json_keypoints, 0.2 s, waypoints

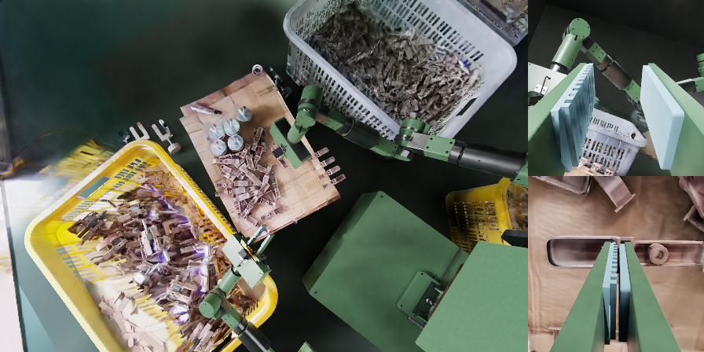R 577 -96 385, 4 20 -98, 94 -34 -3, 2. L 467 150 534, 1 -90 44, -92 16 35, 28. Camera 512 103 1309, 8 -11 -99, -80 -60 0
{"right": {"points": [571.5, -120.4, 502.3, 566.2, -92.2, 385.2, 586.8, -99.6, 384.5]}, "left": {"points": [465.1, 257.9, 480.6, 444.2, 154.2, 542.2, 488.8, 146.5, 525.5]}}

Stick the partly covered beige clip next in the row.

{"right": {"points": [565.7, -148.6, 502.1, 553.5, -124.1, 384.8, 573.4, -124.7, 384.3]}, "left": {"points": [464.9, 257.8, 480.8, 444.4, 153.8, 542.0, 488.8, 146.4, 525.4]}}
